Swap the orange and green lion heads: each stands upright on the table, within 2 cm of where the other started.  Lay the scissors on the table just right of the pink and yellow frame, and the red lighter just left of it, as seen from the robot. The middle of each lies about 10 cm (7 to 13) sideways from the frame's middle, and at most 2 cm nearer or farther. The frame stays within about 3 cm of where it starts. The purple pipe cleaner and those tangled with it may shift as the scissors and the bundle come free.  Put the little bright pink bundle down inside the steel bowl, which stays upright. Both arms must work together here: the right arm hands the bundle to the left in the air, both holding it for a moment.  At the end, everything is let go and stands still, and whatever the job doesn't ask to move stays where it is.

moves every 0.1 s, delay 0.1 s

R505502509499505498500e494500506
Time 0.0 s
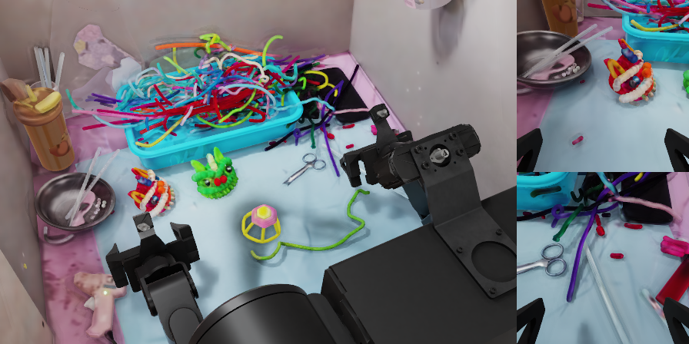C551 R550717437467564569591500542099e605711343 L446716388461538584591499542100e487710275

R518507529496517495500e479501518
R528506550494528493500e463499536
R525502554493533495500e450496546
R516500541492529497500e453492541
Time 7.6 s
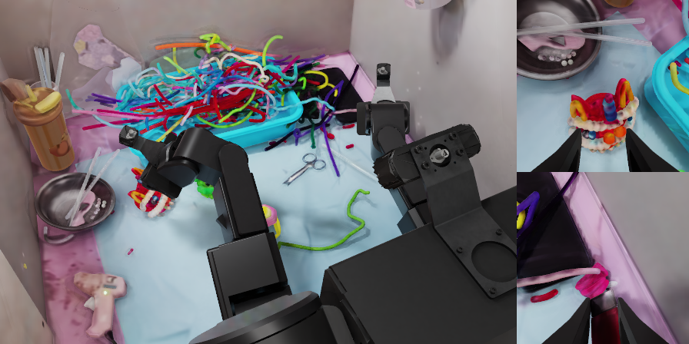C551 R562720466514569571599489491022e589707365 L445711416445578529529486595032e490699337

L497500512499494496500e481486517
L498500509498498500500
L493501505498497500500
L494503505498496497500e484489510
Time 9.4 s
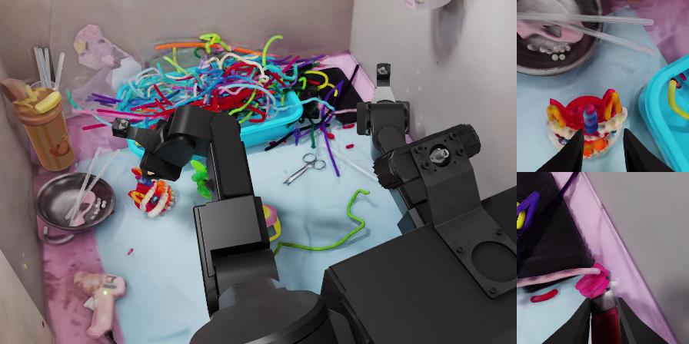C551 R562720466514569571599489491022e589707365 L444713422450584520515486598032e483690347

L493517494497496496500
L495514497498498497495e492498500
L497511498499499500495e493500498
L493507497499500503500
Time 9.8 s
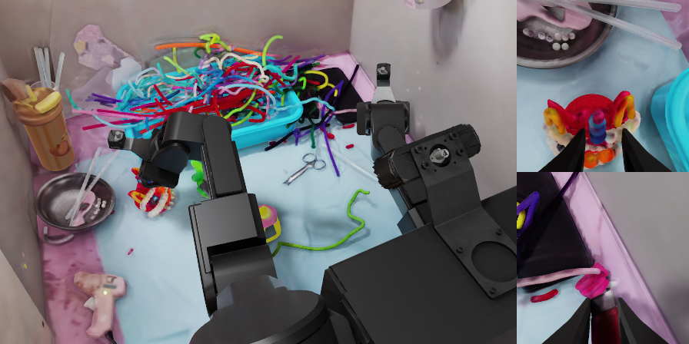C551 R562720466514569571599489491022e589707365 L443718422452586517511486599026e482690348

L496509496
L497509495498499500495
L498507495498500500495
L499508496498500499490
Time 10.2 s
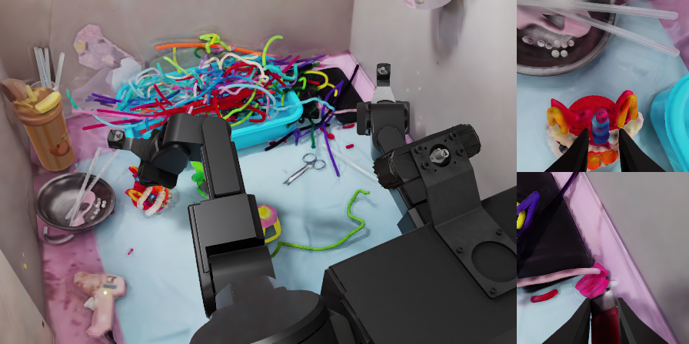C551 R562720466514569571599489491022e589707365 L442718422451585517511486598021e481690348

L499507496499500499490
L499507495499500499492
L499507495498499499494
L499506495499499499495
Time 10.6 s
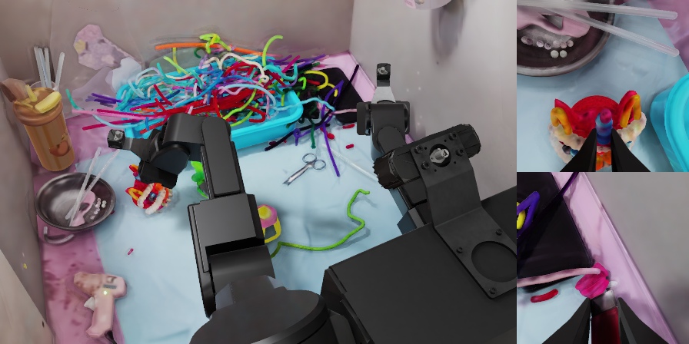C551 R562720466514569571599489491022e589707365 L442718422451585517511486598009e481689348

L499506496499500500495
L499506496499500500495
L499505496499499500495
L500505496499499500495
L501497497499500502505
L502488498499499504500
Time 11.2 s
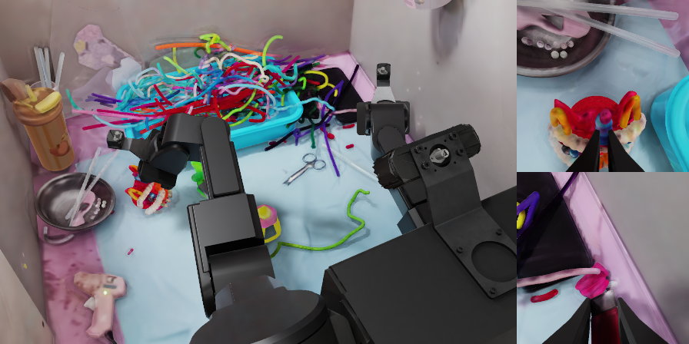C551 R562720466514569571599489491022e589707365 L442718422451586517510487599006e481690348

L503479500500499506500
L503469505502501506500
L500471509503502505500
L497476510505501505500
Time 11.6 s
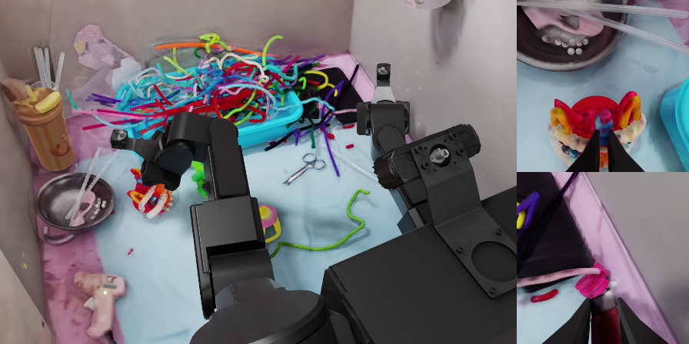C551 R562720466514569571599489491022e589707365 L443716419448585513510491599006e481690347

L498480510504501504500
L499480510504501503500
L499481510504501503500
L499481510504501503500
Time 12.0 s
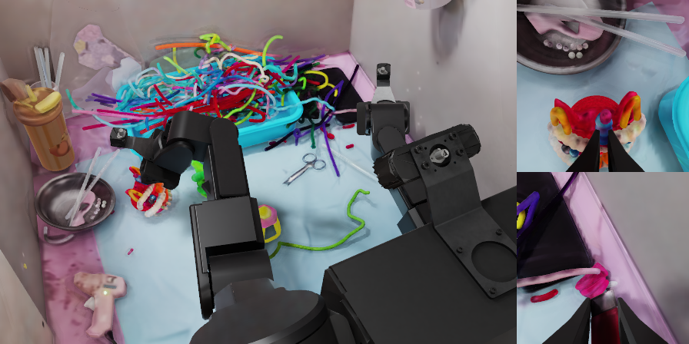C551 R562720466514569571599489491022e589707365 L443715419448584513510491599006e480689347

L499483509504501502500
L499486507503500502500
L500493504
L502498502
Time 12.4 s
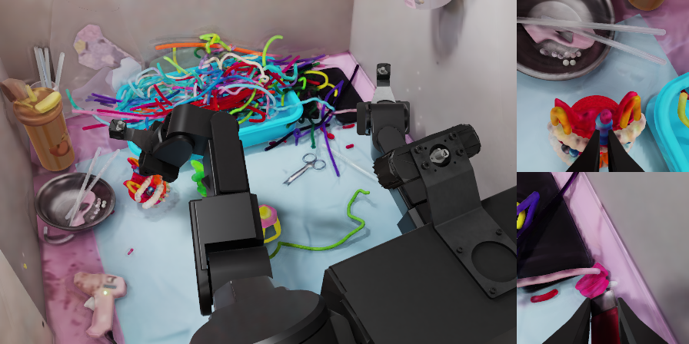C551 R562720466514569571599489491022e589707365 L442711421446582515510488599006e480689348

L503500501
L502500501
hold
R487498491499496500500 L500499495500505500500
R476495483499493500500 L498497490500509501500
R467493477500491501500 L493499482501510503500
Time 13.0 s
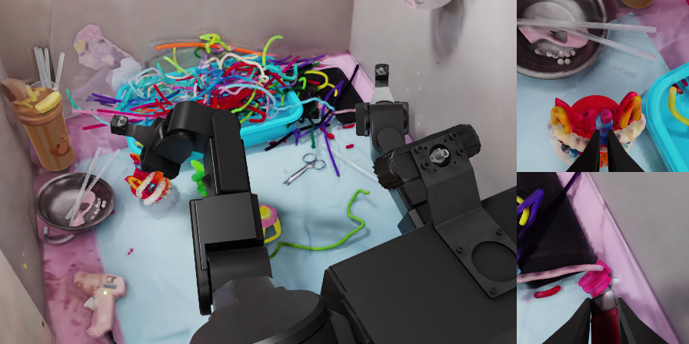C551 R560719464512570571599488495022e589707364 L444708422447582521518487598006e479690346

R465492476499491502500 L490505476500509502500
R460493474499491502500 L493502478500509501500
R470494483500494502500e497501497 L495499486501506501500
R470495482499494502500e499500499 L495499487501507502500
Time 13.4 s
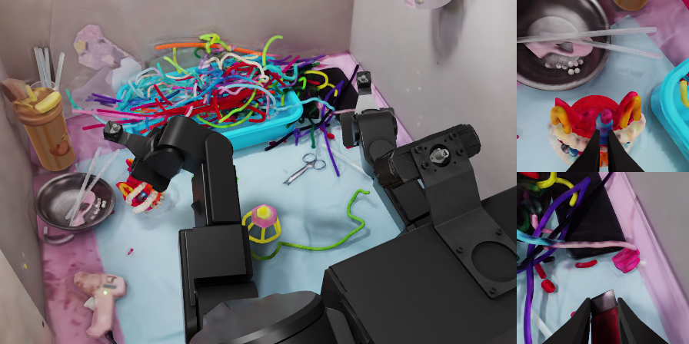C551 R549717456505570571599488505022e588708361 L441708415448581527529487595006e474695336

R467494480499491501500 L497502485500510501500
R469492478499491501500 L494504479500510501500
R477495483499495501500 L494503482499506501500
R473494483500494502500 L496501485500506501500
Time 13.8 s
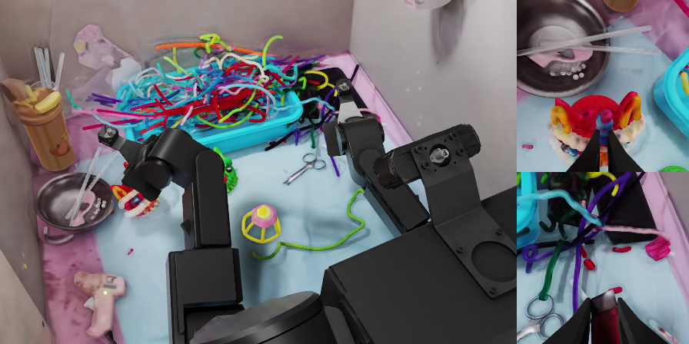C551 R540715449499571571598487515022e588708360 L439707411451580534541487590006e470698329

R465494478498492502500e493500499 L498500487500509501500
R461493473498491502500e493500500 L495503481500509501500
R471493482500493502500 L495504484499505501500e498508479
R474495483499493502500 L497503487500504501500e501507483
